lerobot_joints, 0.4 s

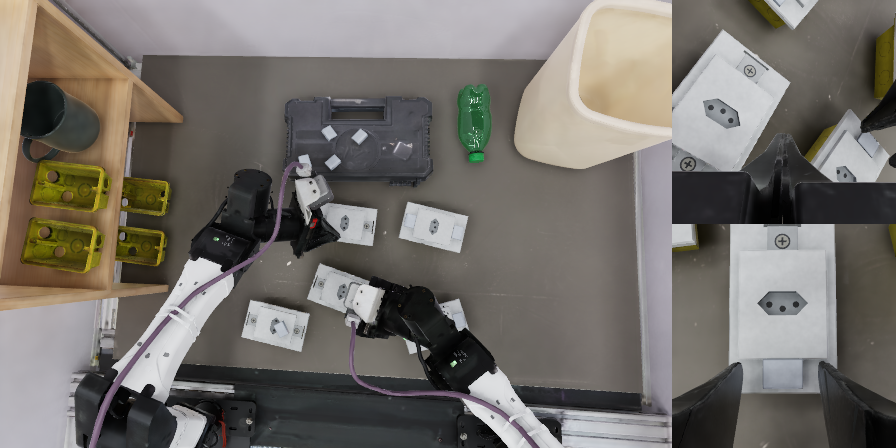R joints 39 88 45 2 -25 -22, 254 -11 78, 23 76 -61, 96 -29 -1, 50. L joints -18 109 76 -17 52 12, 379 50 119, 13 -87 -48, -80 -38 46, 0. Camera 314 -1 861, 11 6 -99, 4 -100 -6
{"right_j1.pos": 39.3, "right_j2.pos": 88.3, "right_j3.pos": 44.8, "right_j4.pos": 1.8, "right_j5.pos": -25.1, "right_j6.pos": -21.7, "right_grip.pos": 57, "left_j1.pos": -18.0, "left_j2.pos": 109.4, "left_j3.pos": 76.3, "left_j4.pos": -17.0, "left_j5.pos": 51.6, "left_j6.pos": 11.7, "left_grip.pos": 0}

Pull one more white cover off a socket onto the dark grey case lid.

{"right_j1.pos": 39.2, "right_j2.pos": 90.1, "right_j3.pos": 42.8, "right_j4.pos": 5.5, "right_j5.pos": -25.0, "right_j6.pos": -21.8, "right_grip.pos": 57, "left_j1.pos": -21.0, "left_j2.pos": 102.8, "left_j3.pos": 61.3, "left_j4.pos": -8.2, "left_j5.pos": 61.4, "left_j6.pos": 4.7, "left_grip.pos": 0}
